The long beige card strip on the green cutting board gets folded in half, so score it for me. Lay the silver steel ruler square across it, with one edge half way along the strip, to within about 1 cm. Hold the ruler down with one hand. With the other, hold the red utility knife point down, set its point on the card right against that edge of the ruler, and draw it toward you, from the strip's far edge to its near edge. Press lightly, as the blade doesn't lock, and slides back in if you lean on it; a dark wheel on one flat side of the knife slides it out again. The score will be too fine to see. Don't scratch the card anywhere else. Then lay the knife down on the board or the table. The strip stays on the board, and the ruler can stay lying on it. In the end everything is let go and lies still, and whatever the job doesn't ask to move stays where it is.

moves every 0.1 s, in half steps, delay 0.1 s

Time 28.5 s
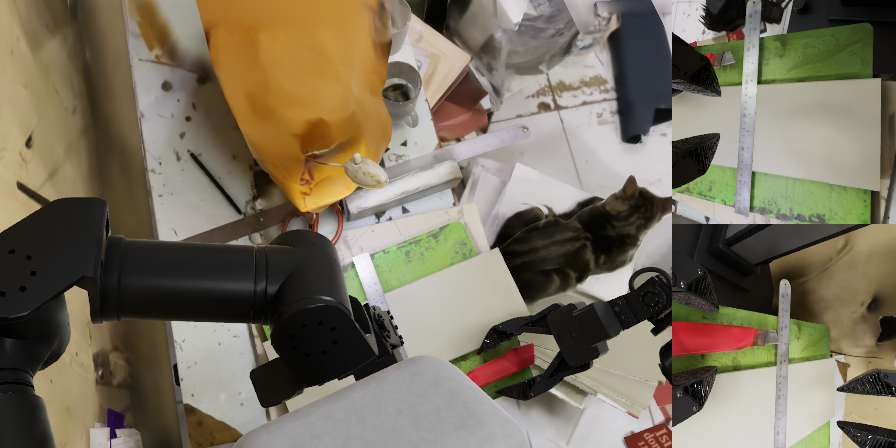C573 R551774279424557469462500593055e617692232 L516754287525596512463498593037e428659281

R527442510
R537426512
R542422515
R543426513
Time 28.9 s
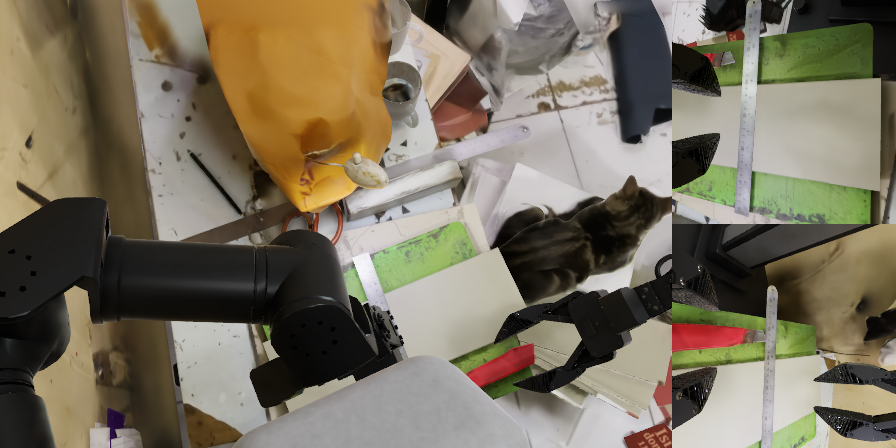C573 R556762281424557469463500593057e623685231 L516754287525596512463498593037e428659281

R535444510
R525462508
R512482502e505492497
R506494501
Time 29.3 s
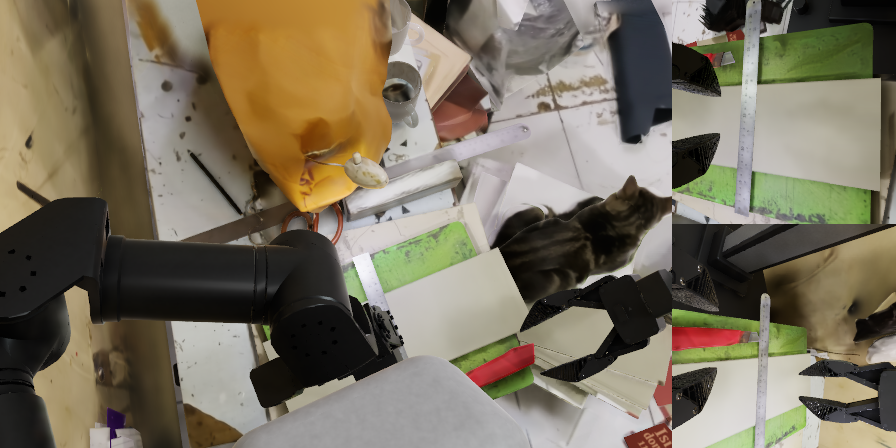C573 R562751283424557469462500593057e628677232 L516754287525596513463498593037e428659281

hold
hold
hold
hold
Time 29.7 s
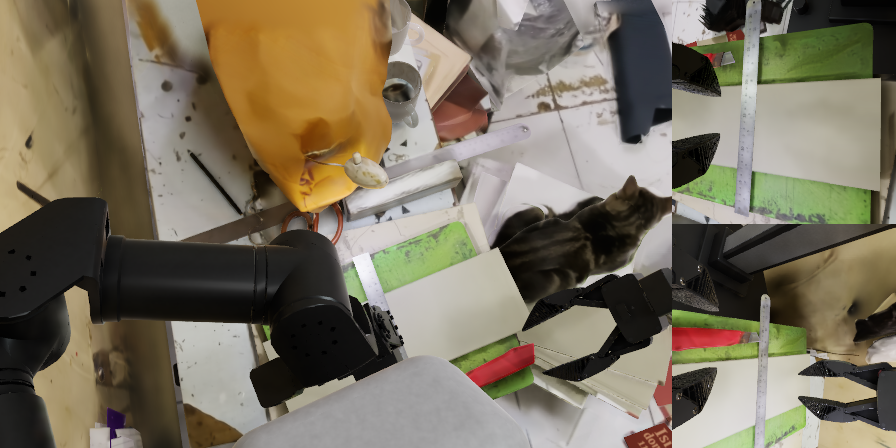C573 R562751283424557469462500593057e628677231 L516754287525596513463498593037e428659281

hold
hold
hold
hold
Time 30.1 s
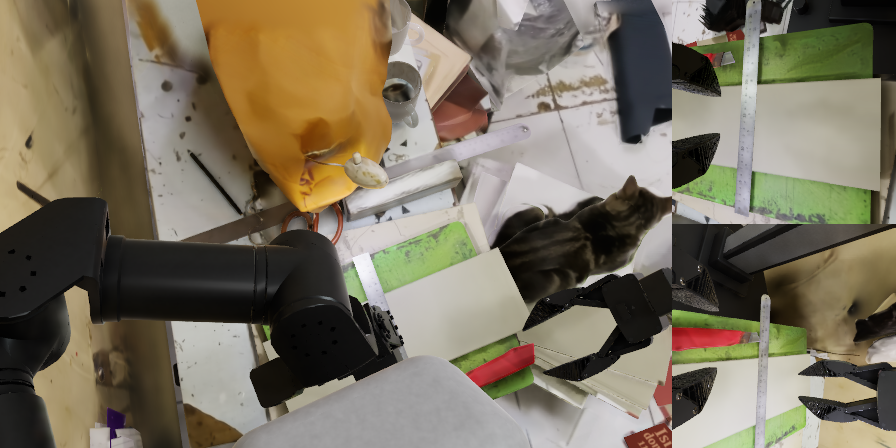C573 R562751283424557469462500593057e628677231 L516754287525596513463498593037e428659281

hold
hold
hold
hold
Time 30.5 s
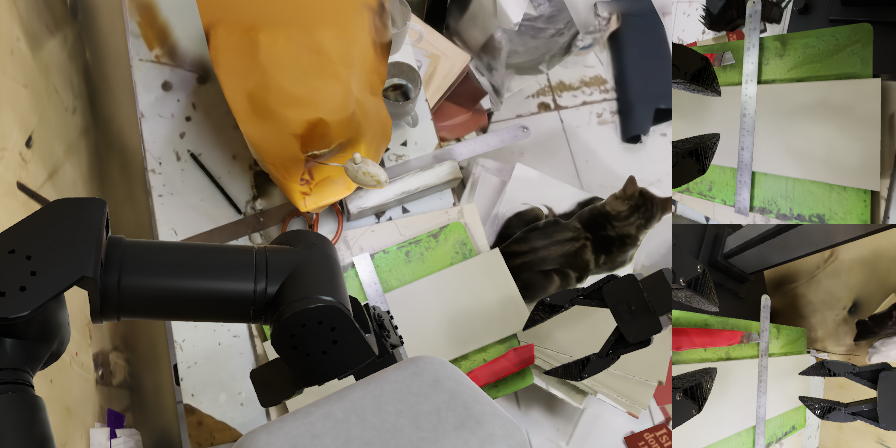C573 R562751283424557469462500593057e628677231 L516754287525596513463498593037e428659281

hold
hold
hold
hold
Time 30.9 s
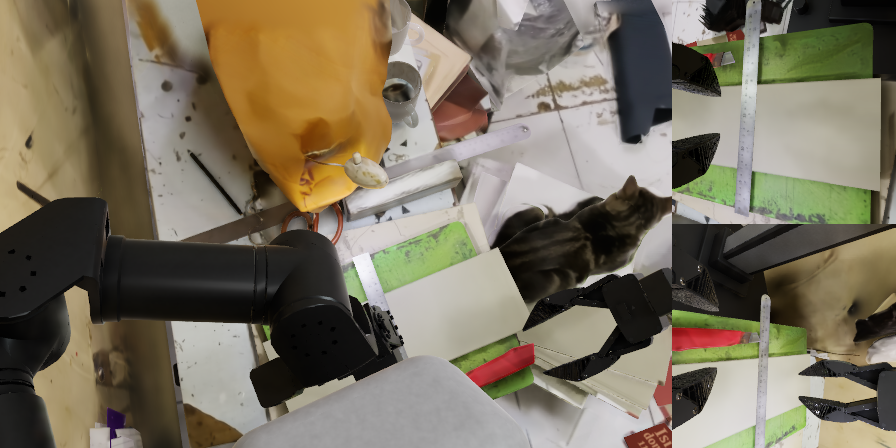C573 R562751283424557469462500593057e628677231 L516754287525596513463498593037e428659281

done
